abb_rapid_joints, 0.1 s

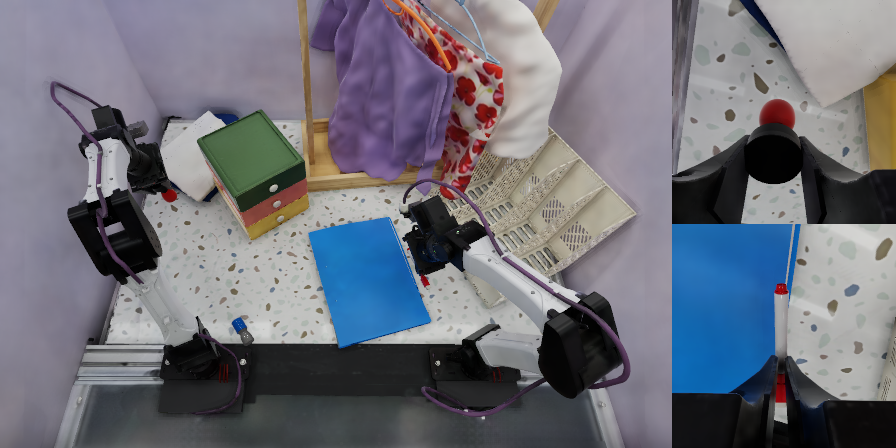R joints 29 71 45 -42 2 7, 212 -189 83, 35 16 -92, 37 -93 -2, 8. L joints 23 115 101 -53 8 2, 416 463 122, 40 2 -92, 32 -94 12, 38. Camera -167 11 968, 49 0 -87, 0 -100 0
T_ROB_R: MoveAbsJ [28.5,70.6,45.1,-41.8,2.1,6.6], vmax, fine, tool0;
T_ROB_R: g_MoveTo 8.4;
T_ROB_L: MoveAbsJ [23.5,115.0,100.7,-53.4,8.1,2.2], vmax, fine, tool0;
T_ROB_L: g_MoveTo 38.5;

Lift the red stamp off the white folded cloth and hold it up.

T_ROB_R: MoveAbsJ [33.7,76.0,49.5,-42.7,4.2,11.5], vmax, fine, tool0;
T_ROB_R: g_MoveTo 0.0;
T_ROB_L: MoveAbsJ [23.8,107.6,95.4,-56.4,14.7,1.0], vmax, fine, tool0;
T_ROB_L: g_MoveTo 0.0;
